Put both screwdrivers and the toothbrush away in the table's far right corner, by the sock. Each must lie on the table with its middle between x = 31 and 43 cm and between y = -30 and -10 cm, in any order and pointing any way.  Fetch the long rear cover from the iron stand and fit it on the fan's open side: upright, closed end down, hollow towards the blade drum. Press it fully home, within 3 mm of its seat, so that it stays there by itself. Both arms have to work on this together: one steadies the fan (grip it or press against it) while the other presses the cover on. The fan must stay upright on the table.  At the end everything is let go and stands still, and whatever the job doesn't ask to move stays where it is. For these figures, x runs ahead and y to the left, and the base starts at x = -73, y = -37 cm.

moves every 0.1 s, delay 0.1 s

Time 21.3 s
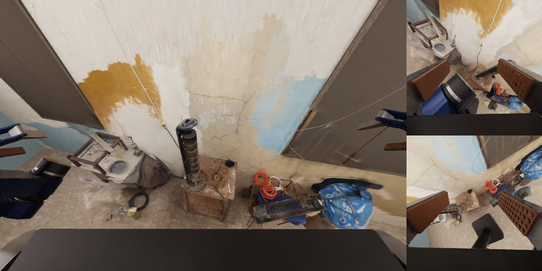C545 R617572322495582556575540448075 L378576319506567574583455534075 E500545

B517506507
B517507507
B518507507
B518507507
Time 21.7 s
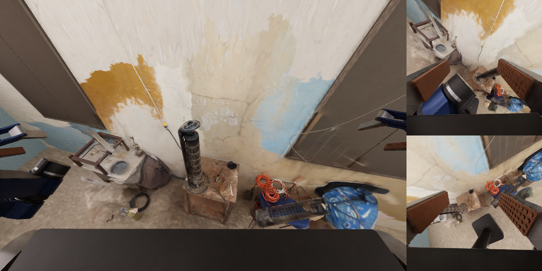C545 R618571321496582556575540447075 L379575320506567574583455533075 E500545

B518507507
B518507507
B518507507
B518506507
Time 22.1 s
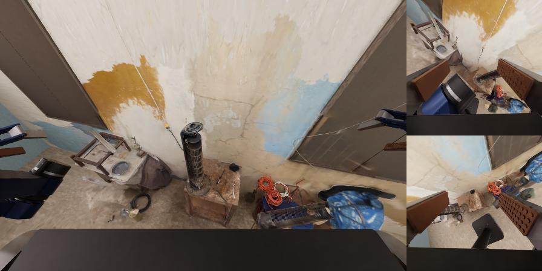C545 R617572320496582556574540447075 L378575320507567574583455532075 E500545

B518506507
B518506507
B518507506
B518507506
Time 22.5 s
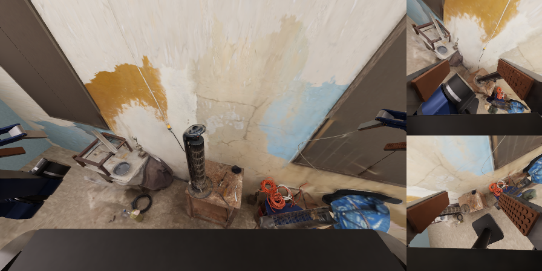C545 R616572319496582556574540446075 L377575320507567574584455532075 E500545

B518507507
B518507507
B518507507
B518507507
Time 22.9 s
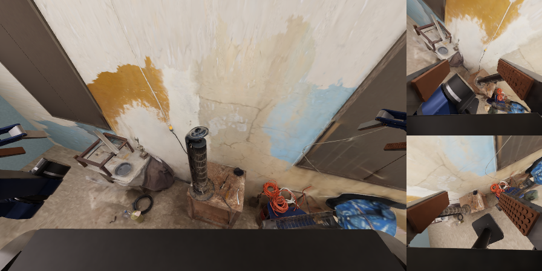C545 R616571317497582557574540446075 L377575320508567574584455531075 E500545

B518506507
B518506507
B518506507
B518507507
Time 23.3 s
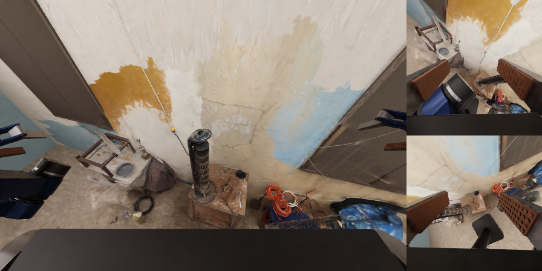C545 R617572321496582556575540447075 L378575321507567574583455533075 E500545

B518507507
B518507506
B518507507
B513505505
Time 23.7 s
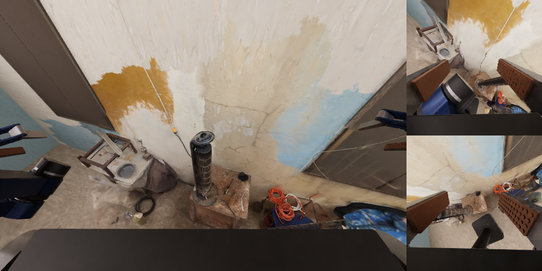C545 R619568322496582556575540447075 L380571320506567574583455533075 E500545

B509503503
hold
hold
hold
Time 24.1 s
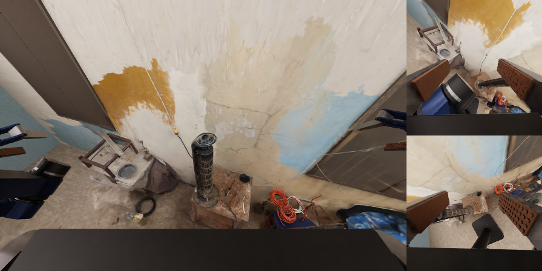C545 R622570320496582556574540447075 L383573321507567574583455532075 E500545

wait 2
R501500501
R503501502498501497500
R505501504495501494500
R506503507492501492500
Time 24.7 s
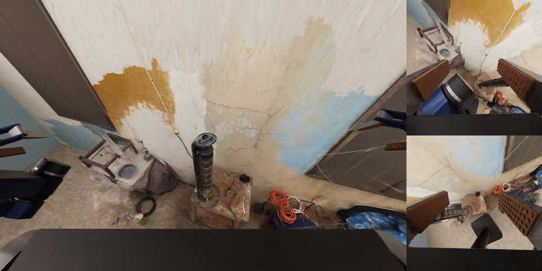C545 R623570320499584554575537445075 L383573321507567574583455532075 E500545

R504506509490501491500
R500511511489500490500
R495517513487498489500
R489525513485497489500
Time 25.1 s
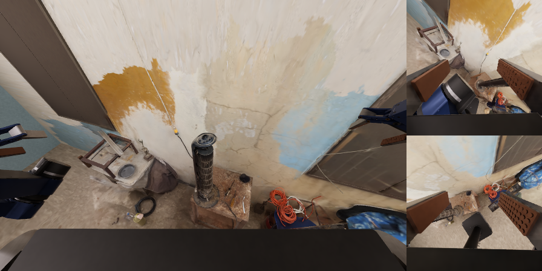C545 R623573325510590541578518441075 L383573321507567574583455532075 E500545

R484533512485496490500
R480540509484495492500
R477545504484495494500
R478545499486496495500
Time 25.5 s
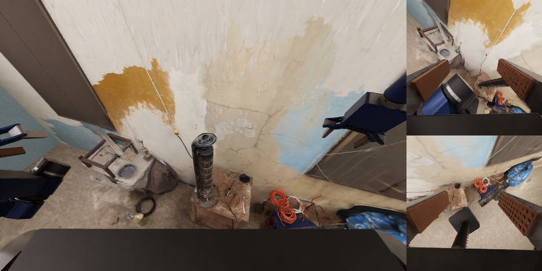C545 R615588330520596522583495444075 L383573321507567574583455532075 E500545

R480541495488496496500
R484533494490496498500
R491520496494498499500
R498508498
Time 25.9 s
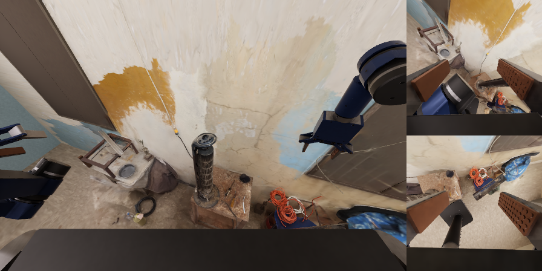C545 R608603328523597507585483450075 L383573321507567574583455532075 E500545

hold
hold
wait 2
R499502504
R495505513501501500500
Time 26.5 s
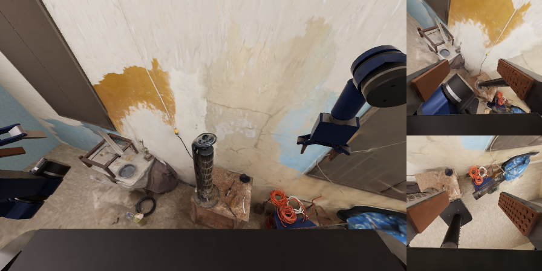C545 R607604329524597506585483450075 L383573321507567574583455532075 E500545

R491510524502502500500
R486517535503503500500
R481526543503504500500
R476536548503503500500
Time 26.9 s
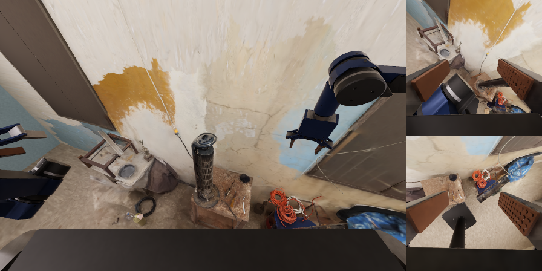C545 R602609342523597510583485446075 L383573321507567574583455532075 E500545

R472548549503503500500
R468559547503503500500
R464569542503502501500
R460578533503501501500
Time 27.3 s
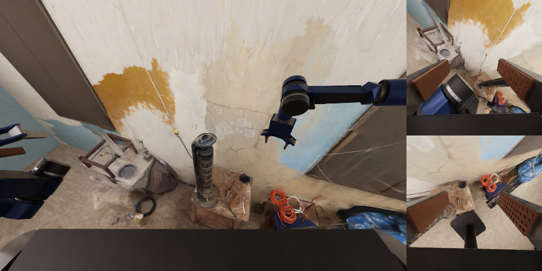C545 R590631364523596515580490441075 L383573321507567574583455532075 E500545

R459584522502501501500
R458587510502500502500
R457585499502499502500
R460581489500498502500
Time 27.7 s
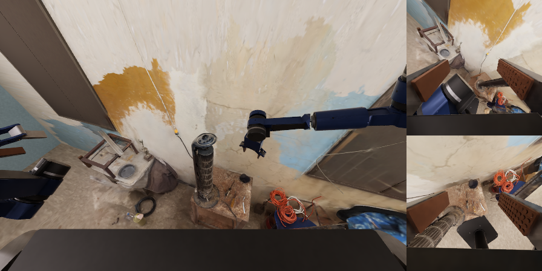C545 R572666374521596520579495439075 L383573321507567574583455532075 E500545

R462573482500498503500
R467562478
R472550477500499502500
R479536481
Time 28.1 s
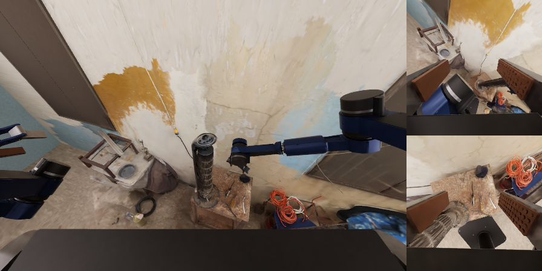C545 R557695368517596521580499440075 L383573321507567574583455532075 E500545

R488520487
R495507494
R499502498
R500501500
